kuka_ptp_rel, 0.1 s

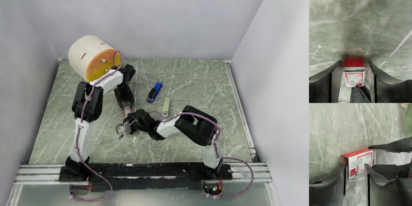R joints 59 115 50 35 0 -66, 288 98 24, 46 74 -50, 58 18 79, 25. L joints -25 131 104 -64 -1 -42, 362 118 15, -1 1 -100, 30 -95 -1, 38. Camera -186 4 948, 52 -4 -85, -2 -100 4

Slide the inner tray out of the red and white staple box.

R: GRIP(25.7)
L: GRIP(35.7)
